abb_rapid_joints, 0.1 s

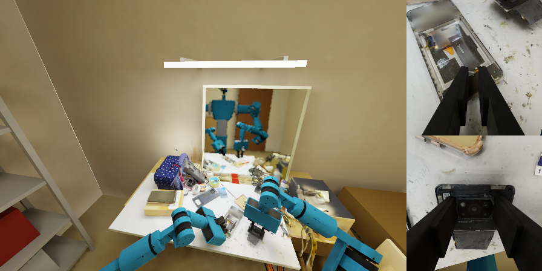R joints 142 -80 32 90 50 -109 -83, 446 -257 31, 1 1 -100, -58 -82 -1, 35. L joints -107 -104 153 -89 -11 66 2, 450 -100 24, 25 -63 -74, -93 -37 0, 10. Torso joints 177. Base. Camera 51 -2 724, 90 0 -44, 0 -100 0
T_ROB_R: MoveAbsJ [141.9,-80.2,32.4,90.2,49.8,-108.8,-82.7], vmax, fine, tool0;
T_ROB_R: g_MoveTo 35.2;
T_ROB_L: MoveAbsJ [-107.2,-103.7,153.3,-89.1,-10.9,66.2,1.7], vmax, fine, tool0;
T_ROB_L: g_MoveTo 9.7;
Set_torso [176.7];
Set_base [0.0,0.0,0.0];

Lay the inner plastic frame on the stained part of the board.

T_ROB_R: MoveAbsJ [141.3,-79.1,31.7,92.2,50.1,-109.3,-82.0], vmax, fine, tool0;
T_ROB_R: g_MoveTo 29.2;
T_ROB_L: MoveAbsJ [-107.4,-103.9,153.3,-88.8,-11.0,67.0,1.3], vmax, fine, tool0;
T_ROB_L: g_MoveTo 9.5;
Set_base [-0.1,0.0,0.0];
